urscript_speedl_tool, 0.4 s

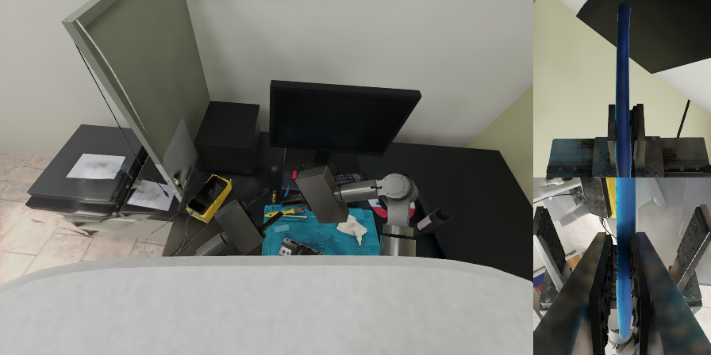R 58 645 344, -75 63 21, 49 74 -45, 7. L 18 680 356, 80 -14 58, -46 -77 44, 94. Base. Camera 909, 0 83 56, 100 0 0

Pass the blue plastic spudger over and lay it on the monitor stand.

speedl(in_tool([0.000, 0.000, 0.000, 0.00, 0.00, 0.00]), a=5) # right
rq_move(246) # right
speedl(in_tool([-0.006, 0.008, 0.003, -0.04, 0.01, -0.07]), a=5) # left
rq_move(0) # left
set_base([0.000, 0.000, 0.000])
